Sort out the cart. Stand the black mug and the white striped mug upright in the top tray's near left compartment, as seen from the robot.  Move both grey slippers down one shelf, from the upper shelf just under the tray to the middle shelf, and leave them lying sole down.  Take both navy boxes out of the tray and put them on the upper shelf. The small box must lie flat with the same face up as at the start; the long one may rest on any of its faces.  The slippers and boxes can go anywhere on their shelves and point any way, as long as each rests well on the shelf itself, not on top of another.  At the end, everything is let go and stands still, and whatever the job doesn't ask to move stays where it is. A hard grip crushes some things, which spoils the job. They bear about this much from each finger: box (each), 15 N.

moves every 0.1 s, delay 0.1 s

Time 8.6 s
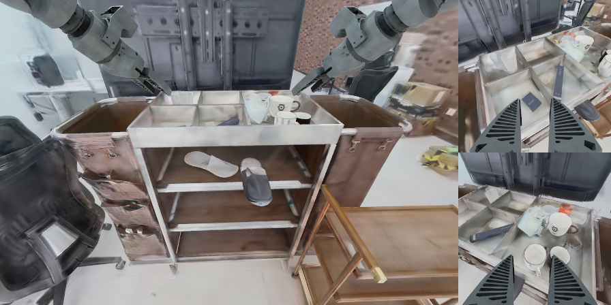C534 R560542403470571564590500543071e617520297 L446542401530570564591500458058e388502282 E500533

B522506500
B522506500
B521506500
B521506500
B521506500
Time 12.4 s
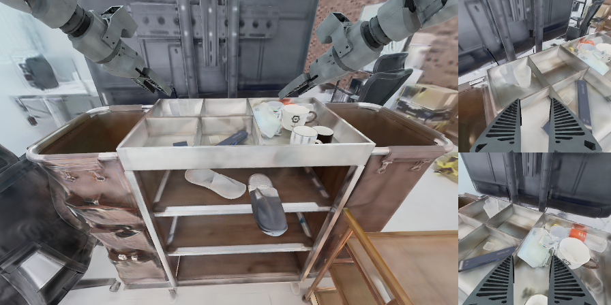C535 R545549396462565566586498551071e620532294 L447546398529570565591500459058e389506278 E500533

R452524470504493503500e505530490
R451529462503493503500e506531488
R452528456503493503500e506530486
R454529449502494503500e506529483
R457531443501494503500e506528481
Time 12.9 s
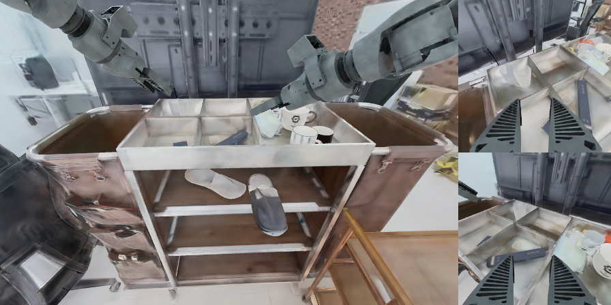C535 R521557377451556566579498561071e623545288 L447546398529570565591500459058e389506278 E500533

R461530440501494503500e506526479
R465531437500494502500e506523478
R469532435499495502500e506519479
R475529438499496502500e505516479
R479528441498496501500e505513481
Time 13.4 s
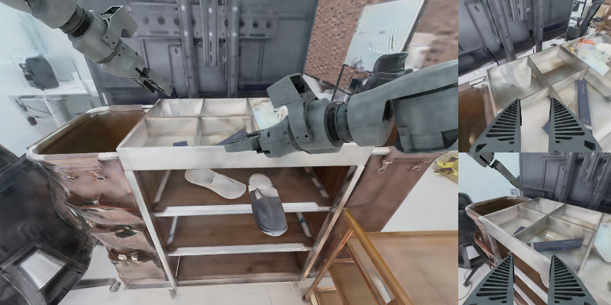C535 R505567347442551563574500568071e625555279 L447546398529570565591500459058e389506278 E500533

R484526447497496500500e503510485
R488520457498497500500e503507488
R492516467e502505490
R496510480e502502494
R499505491e501501497
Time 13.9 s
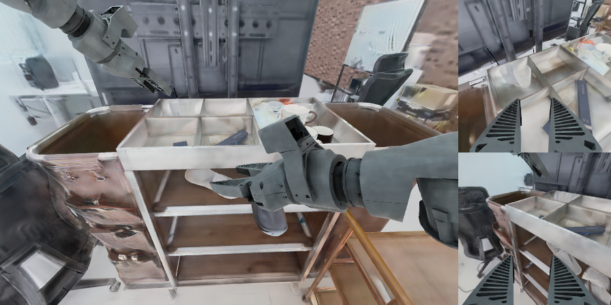C535 R499575328439553559571502571071e627558273 L447546398529570565591500459058e389506278 E500533

R500502498
hold
hold
hold
R500501501e500501498
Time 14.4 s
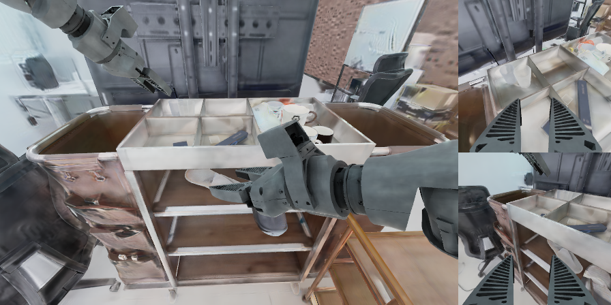C535 R499576327439553559571502571071e627560272 L447546398529570565591500459058e389506278 E500533

R502504507499501501500e500506496
R504507517499504503500e498513492
R507515522498507504500e497521488
R510522525497509505500e495526483
R516531529496511505500e494529478
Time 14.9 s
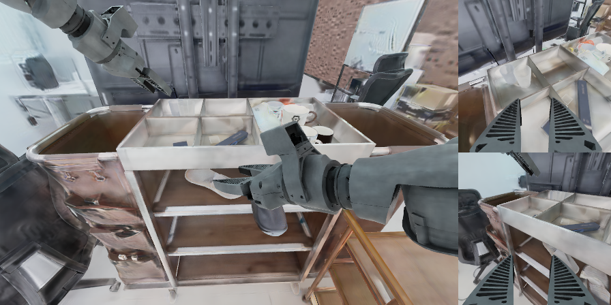C535 R502580337443550565577505564071e626566267 L447546398529570565591500459058e389506278 E500533

R521541529495513504500e493530473
R526550525495515503500e492530468
R533557521495516501500e492529462
R538566513494515499500e491526457
R541571504493515498500e491522453
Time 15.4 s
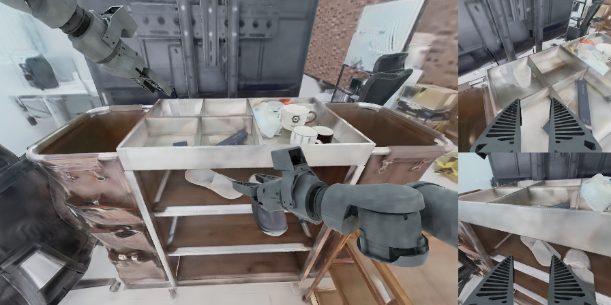C535 R518602352460552576591510541071e623579252 L447546398529570565591500459058e389506278 E500533

R541573493493514497500e491517452
R540571485494513495500e492512453
R537566478494511494500e492508456
R534557476494509494500e493504461
R529547476495507495500e494501466
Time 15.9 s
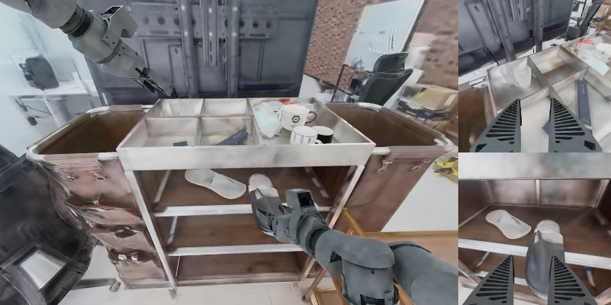C535 R538633348482560578598503521071e620586232 L447546398529570565591500459058e389506278 E500533

R521535479496505496500e496499473
R511522485497503498500e497499484
R505510493e499499493
R502504498
R501502499
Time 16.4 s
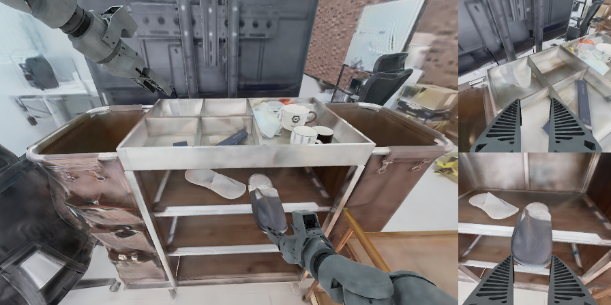C535 R544642342488563576599501516071e618586223 L447546398529570565591500459058e389506278 E500533

hold
hold
R501501499500500500540 L500500501500500500513
R501501500500500500540 L500500500500500500513
R500500500500500500530 L500500500500500500508
R500499501501500500512
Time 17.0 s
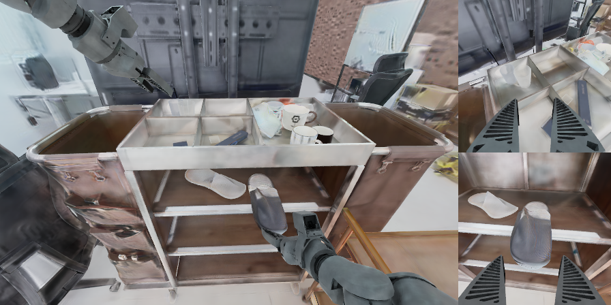C535 R544643342488563576599500515110e618586223 L447546398529570565591500459069e389506278 E500533

R500499501501500500506
R498501499
hold
hold
hold
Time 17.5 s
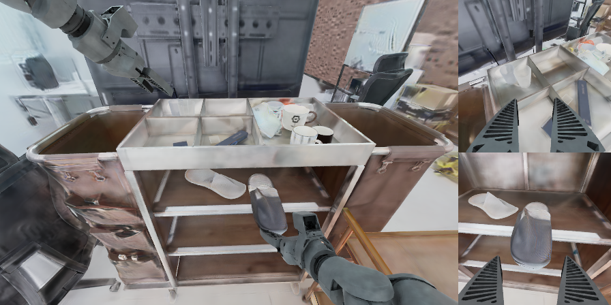C535 R544642342488563577599500515118e617587224 L447546398529570565591500459070e389506278 E500533

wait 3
R501507508e496506505
R499521526e485520514
R494529540e475530524
R491521538e477526525
R495505523e488513515
R499498509
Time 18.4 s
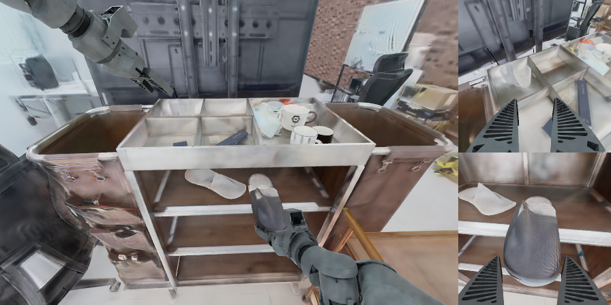C535 R541653354488563577599500515118e611594229 L447546398529570565591500459070e389506278 E500533

R500499502
hold
hold
R501500501500500499460
R501500501500500500460
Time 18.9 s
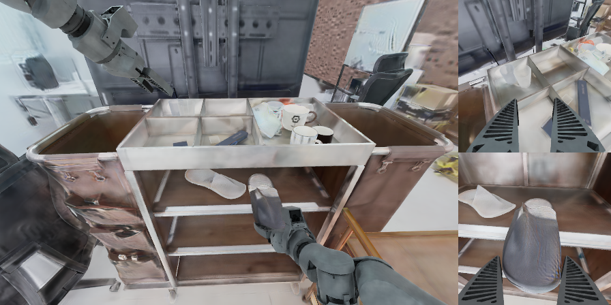C535 R541653355488563577599500515112e610595230 L447546398529570565591500459070e389506278 E500533

R501493500500500500460
R501486500500500500460e493505497
R501480493499500500460e492505492
R499480483498500500460
R501479471498501500490
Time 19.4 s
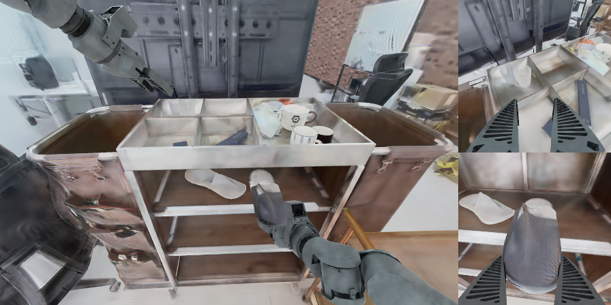C535 R542645353488563577599500515104e608596226 L447546398529570565591500459070e389506278 E500533

R504478463498501500490
R504479456497501500490e495495465
R504478453496501499490e465509450
R501485457496501500490
R500489465497502501490
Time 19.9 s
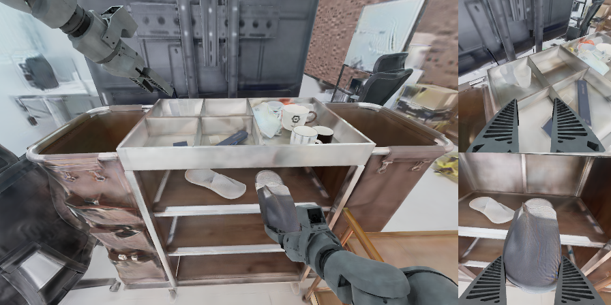C535 R544632335490565575599499513104e603596214 L447546398529570565591500459070e389506278 E500533

R501494482e472506477
R501499493e485504490
R502499499
R502499499
hold
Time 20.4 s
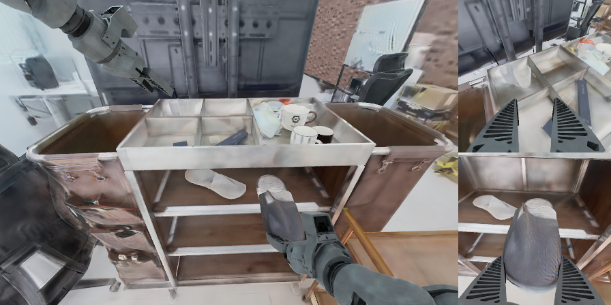C535 R544631331491566574599500512104e595597205 L447546398529570565591500459070e389506278 E500533

hold
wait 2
R502501500e501499498
R506505498500501501490e502495492
R510510495499502501490e504488483
R515515491499503501490e505482476
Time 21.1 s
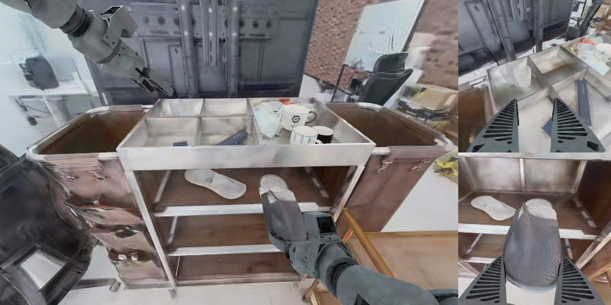C535 R547632330492566575599500510104e596593201 L447546398529570565591500459070e389506278 E500533

R520516490e507475469
R521517485500501500490e508467464
R521515482501499498490e509461462
R517513479502495496490e510454463
R510511475502491495490e511450466
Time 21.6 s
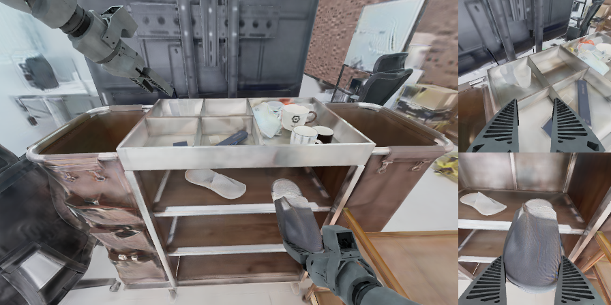C535 R558636327495563578599496510104e600581188 L447546398529570565591500459070e389506278 E500533

R501509470501486494490e511446469
R492509465500482494490e510445475
R482510459498479494490e510445480
R475510453497477494490e510447486
R471511449496477495490e509450490
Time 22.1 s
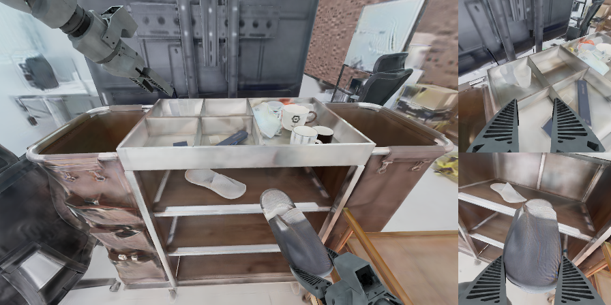C535 R555638311477562575589482542104e606554175 L447546398529570565591500459070e389506278 E500533

R470512448495478497490e507456495
R473510451495480498490e506464498
R480508460495485498490e505473499
R488506474496491499490e503484500
R493502489498496500490e501494500
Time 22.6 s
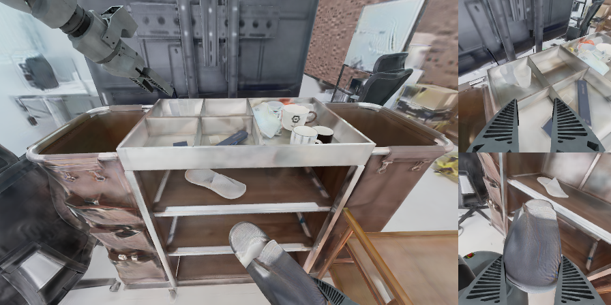C535 R545642292461568562572481566104e608538173 L447546398529570565591500459070e389506278 E500533

R497500497
R498499499
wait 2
R500504500e500503500
R502513501499501501490e501512502
R505526503497502502490e502524505
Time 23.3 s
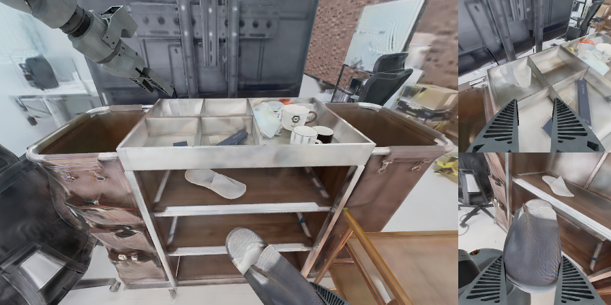C535 R545645290460569560571482568104e609540174 L447546398529570565591500459070e389506278 E500533

R506537507495502504490e504537510
R508546511493503504490e505546515
R510551517493503504490e505551521
R511553523493503504490e506553527
R513551529493503504490e506552534
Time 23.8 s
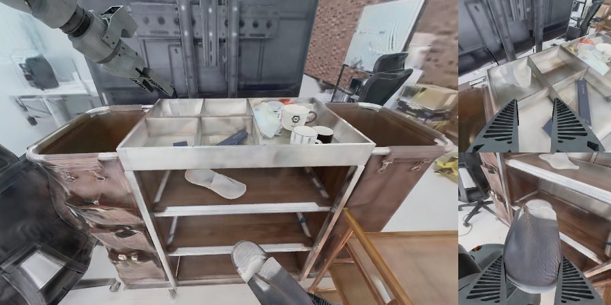C535 R549669293457574553575497566104e611559182 L447546398529570565591500459070e389506278 E500533

R514547534493502504490e506549538
R515541538494502503490e506544541
R517534540494503503490e506537542
R517526540495503502490e506530540
R516519537497503501490e505523535
